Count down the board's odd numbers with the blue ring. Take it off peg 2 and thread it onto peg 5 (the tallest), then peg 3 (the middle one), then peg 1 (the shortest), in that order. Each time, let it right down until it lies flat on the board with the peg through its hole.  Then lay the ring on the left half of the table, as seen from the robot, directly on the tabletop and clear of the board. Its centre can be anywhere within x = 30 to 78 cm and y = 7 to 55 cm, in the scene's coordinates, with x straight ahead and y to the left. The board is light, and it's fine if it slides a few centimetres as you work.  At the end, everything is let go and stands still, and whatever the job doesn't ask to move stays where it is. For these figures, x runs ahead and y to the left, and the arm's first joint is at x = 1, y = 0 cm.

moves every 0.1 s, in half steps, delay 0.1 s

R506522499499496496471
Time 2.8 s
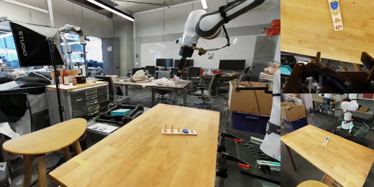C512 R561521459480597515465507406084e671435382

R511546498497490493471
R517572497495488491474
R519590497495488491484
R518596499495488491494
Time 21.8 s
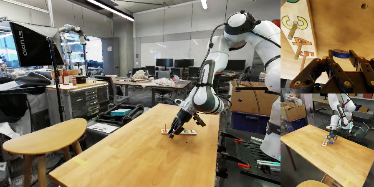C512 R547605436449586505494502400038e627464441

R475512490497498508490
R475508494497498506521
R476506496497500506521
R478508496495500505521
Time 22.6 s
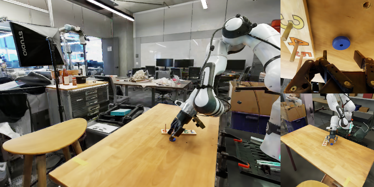C512 R544606436447584503495500400059e627467444

R494504497
hold
hold
hold
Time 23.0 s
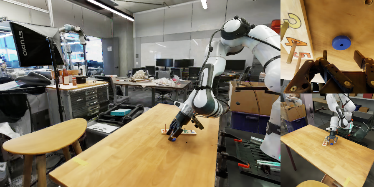C512 R543607435447584502495499400059e626467443

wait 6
R502496500
R506496501501500484495
R512498502499500467495
R513494504501502456500
R507482505502500450500
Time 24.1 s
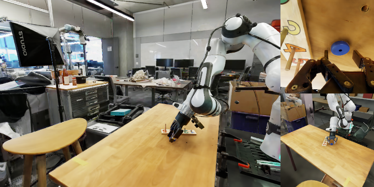C512 R546610435461592500494498400054e622461432

R510482502503498456500
R506474499504500464500
R512480498502502462500
R525492498499502457500
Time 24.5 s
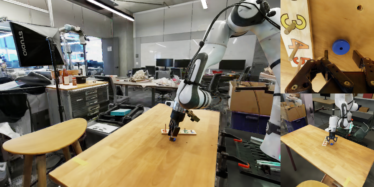C512 R546607435478598501495500400054e615453411

R530504501500502453500
R527510506500502462500
R518520511502502476500
R515532510502500486500
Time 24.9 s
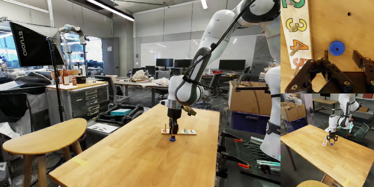C512 R549604434497600500494500400054e613450399

R512540512501500492500
R511544510501500494500
R507540509
R505534509
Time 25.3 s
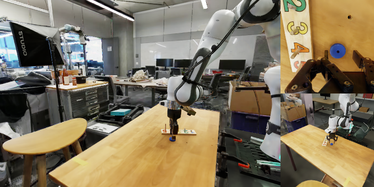C512 R550606434499600500494500400054e612451398

R503530509
R501528508
R501524506
R499520506
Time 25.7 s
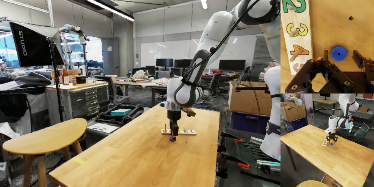C512 R551608435501600500494500400054e610452398

R497512504
R496504501
R496498499
R498494498
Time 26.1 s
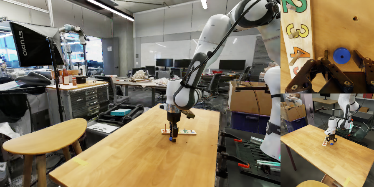C512 R551610436501600501494501400054e608454399

R501494496
R503494496
R502494498
R502494498
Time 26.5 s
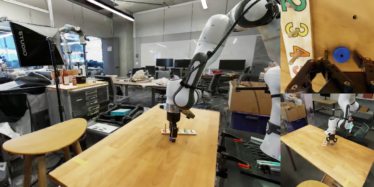C512 R550610436501600500494500400054e608454399

R502494498
R502494498
R502494498
R504496499500500500460
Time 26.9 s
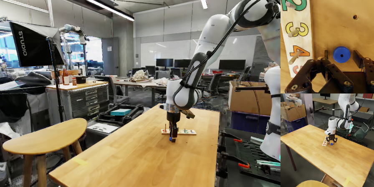C512 R550610436500600500494500400054e608454399

R504496499500500500460
R509498497500500500460
R511498496500500500460
R515488494500500500463
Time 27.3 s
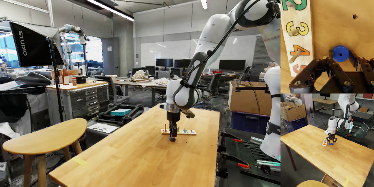C512 R550610435500600500494500400037e609453399

R515478492500500500463
R513456494500500500463
R511436498
R511416498
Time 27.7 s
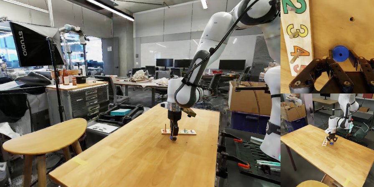C512 R551606435499600500494500400037e613450398

R511402496
R508414503
R504432515
R498460540
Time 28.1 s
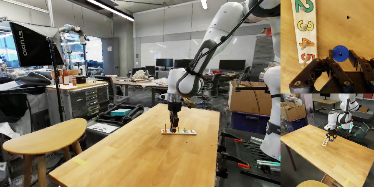C512 R550593437498600500495499400037e620445397

R490484563501502494490
R489498555501500492490
R483506564501500492490
R481512566503498492490
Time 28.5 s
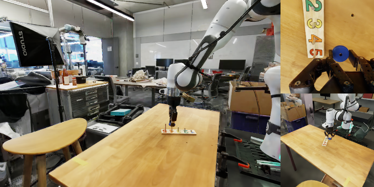C512 R549589443497600499494499400037e623444399

R479516566503498492490
R481520554501498492490
R482520546501500492490
R481520540501500492490
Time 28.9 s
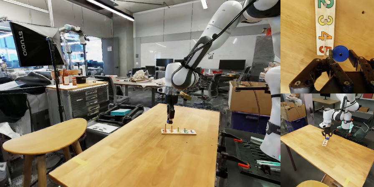C512 R548589451497600500494500400037e620446401

R482518536499500492490
R483518532499500494490
R485518530499500494490
R486522526
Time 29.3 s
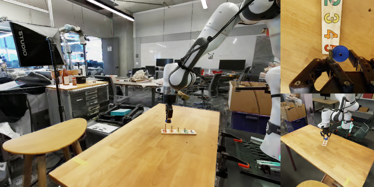C512 R546589454498600500494500400037e619447402

R486526522
R487528520
R488526514
R488522510
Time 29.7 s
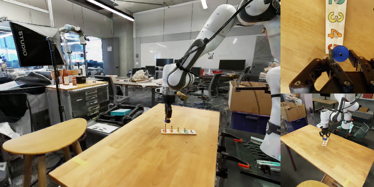C512 R546591456498600500494500400037e617448403

R489518508
R489514506
R491512507
R495510505
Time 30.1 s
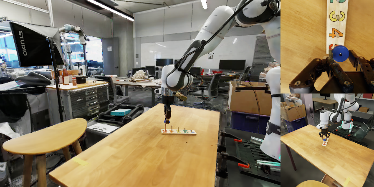C512 R545592457500600500494500400037e615450403

R497506504
hold
hold
R502496498
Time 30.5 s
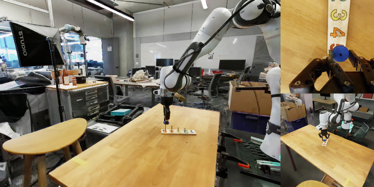C512 R544593458501600500494500400037e613451404

R503496496
R503496496
R503496496
R503496496
R503496496
R503496496
R496498497
R492498497
R492500499
R494504499
R496510501
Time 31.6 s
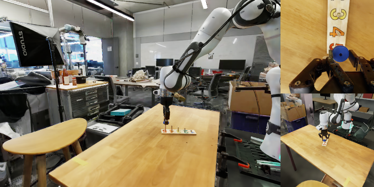C512 R544594457501600500495500400037e613451404

R495516503
R495516503
R497516506
R497516506
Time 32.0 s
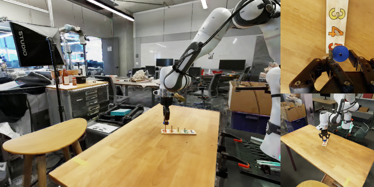C512 R544594457500600499494499400037e613451404

R497514508
R497514508
R497514508
R497512508
R497512508
R497512508
R497512508
R497512506
R497512506
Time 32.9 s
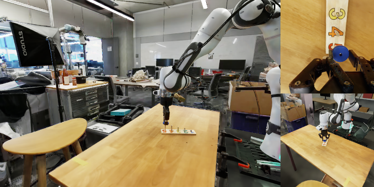C512 R543594457500600499494499400037e613451404

R499512504
R499512504
R500512502
R500512502
R500512502
R500512502
R500512502
R500512502
R499502504
R497494506
R497496506
R499500506
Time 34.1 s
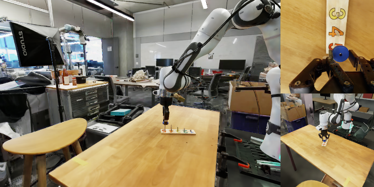C512 R543594458500600500494500400037e613451404

R499506504
R500512502
R502512502
R502512502
R502512500
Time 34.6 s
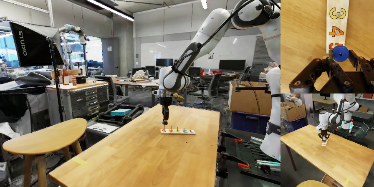C512 R543595458500600500494500400037e612452404

R500508500
R496496499
R494486499
R494484499
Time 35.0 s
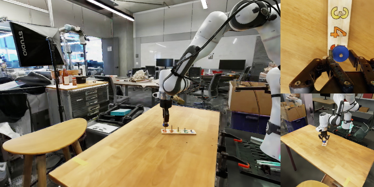C512 R543597458501600500494500400037e610453405

R498486498
R503488496
R505490495
R507492495
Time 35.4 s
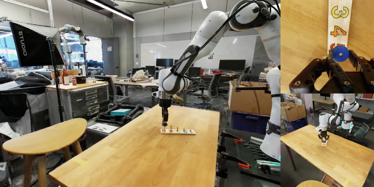C512 R542596459500600501494501400037e611453405

R507494495
R509496493
R511498494
R509500495
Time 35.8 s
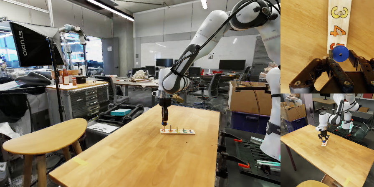C512 R542596458500600500494500400037e611453405

R507500497
R504500499
hold
hold
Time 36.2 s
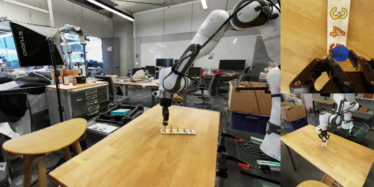C512 R543596458500600500494500400037e612452405

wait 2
R497514504
R495528505
R493542505
R493554505
R489554506
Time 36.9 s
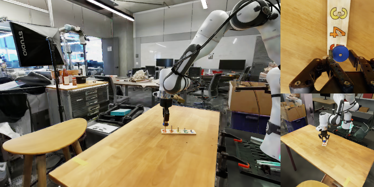C512 R544598457501600499494499400037e611453405

R486552510
R482546511
R480540513
R480536513
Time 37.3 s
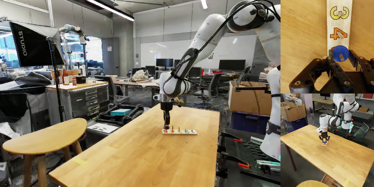C512 R545602457502600498494499400037e609455406

R477534515
R482530511
R486526510
R486522510
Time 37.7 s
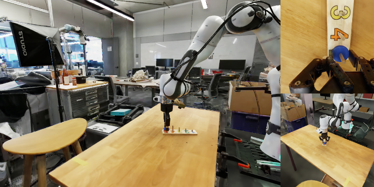C512 R545604457502600498494499400037e608456407

R484520510
R486518510503498505514
R489520508503498505512
R489520508503500505512
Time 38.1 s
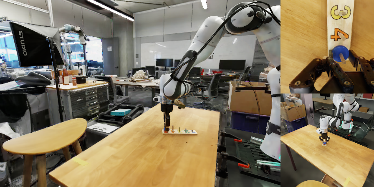C512 R545604457502600498494499400046e608456407

R489520508504500503505
R489518508
R489518508
R489518508
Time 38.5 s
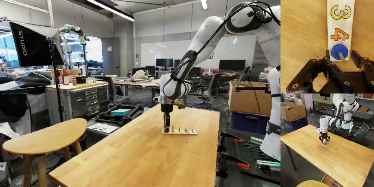C512 R545605457501600499494499400049e607457407

R489518506
R489514506
R491508505
R491500505
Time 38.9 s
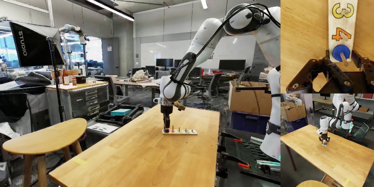C512 R544607457501600500494500400049e606458407

R493496503
R496496501
hold
hold
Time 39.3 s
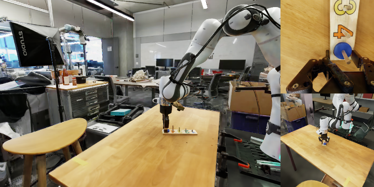C512 R543607458500600500494500400049e606458407

R504500499
R504500499
R504500499
R504500499
R504500499
R504500499
R504500499
R509498495500500500506
R513498494500500500506
R516496490
R518494491
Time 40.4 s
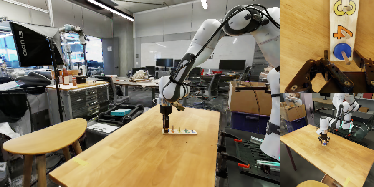C512 R544608457501600500494500400055e606458407

R513492492
R509490493
R507488495
R505488495
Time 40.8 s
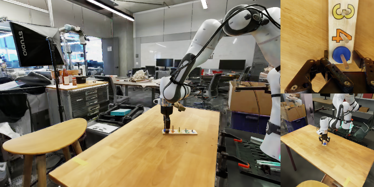C512 R545608457502600500494500400055e606458407

R505488497
R503490496
R502492498
hold
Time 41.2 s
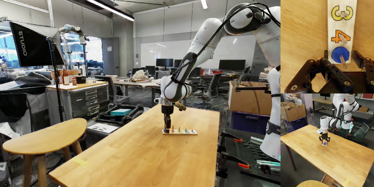C512 R546606457501600500494500400055e607457407

hold
hold
R498504500
R498504500
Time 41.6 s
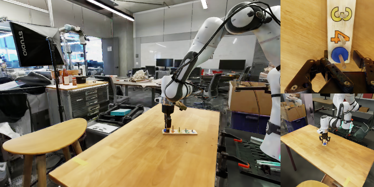C512 R546606456500600500494500400055e608456407

R498504500
R498504500
R498504500
R498504502
R498504502
R498504502
R498504502
R498504502
R500504502
R500504502
R498502502
R498502502
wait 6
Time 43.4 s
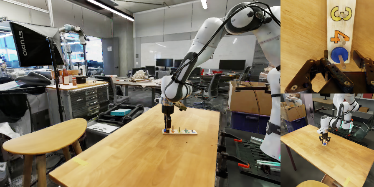C512 R546607456500600500495500400055e607457407

hold
hold
hold
R502498500500500500460
R502498500500500500460
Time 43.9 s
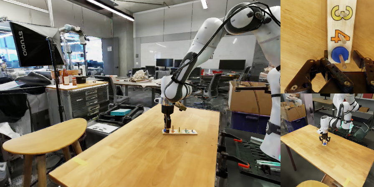C512 R546607456500600500495500400051e607457407

R502498498500500500460
R504498499500500500460
R509486495500500500463
R513476492500500500463
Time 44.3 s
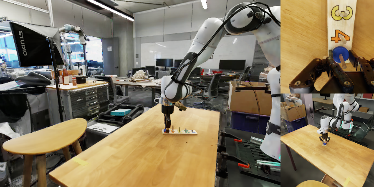C512 R546607457500600501495501400037e607456407

R513452492498500500463
R513428492
R516404490
R518388487
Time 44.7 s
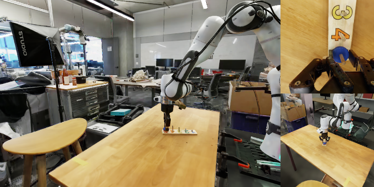C512 R545602457500600501496501400037e610454406

R541404484
R562428482
R588466482496500499490
R598492482
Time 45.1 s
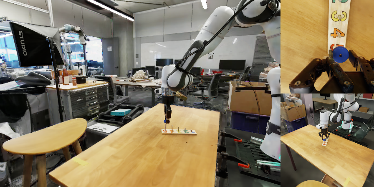C512 R548591458500600501495501400037e618448404

R596504483498498500490
R569502489
R558504491
R548504494500494502490
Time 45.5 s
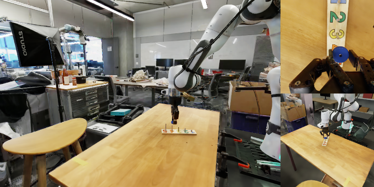C512 R559593456501600501495501400037e621446404

R545504495500494502490
R541504497500494502490
R537502498499496504490
R529498497
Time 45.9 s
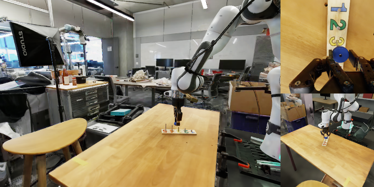C512 R563596456502600501496501400037e622446404

R523500496
R517502495
R515506494
R513508494
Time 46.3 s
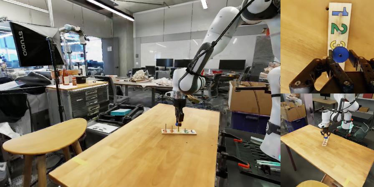C512 R565597457502600501496502400037e622446405

R511508494
R509506495
R507504495
R507504497
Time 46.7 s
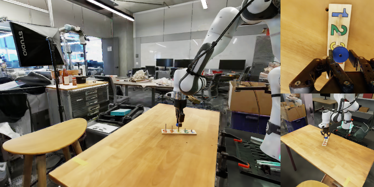C512 R565597456501600501497501400037e622446405

R507504497
R507504497
R507502497
R505500497
hold
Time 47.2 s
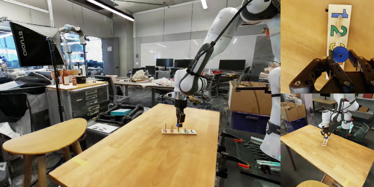C512 R566598456500600501497501400037e622446405

hold
hold
hold
hold
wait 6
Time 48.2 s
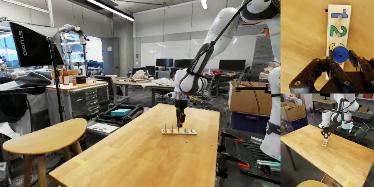C512 R566598456500600501497501400037e622446405

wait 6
R497502504
R495506507
R495508507
R495512507
R495518507
R493524507
R493524507
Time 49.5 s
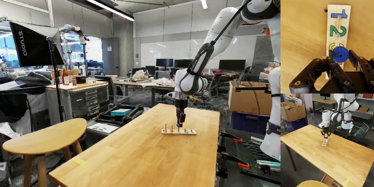C512 R566598456500600500496500400037e623446405

R493524507
R492520509
R492518511
R492516511
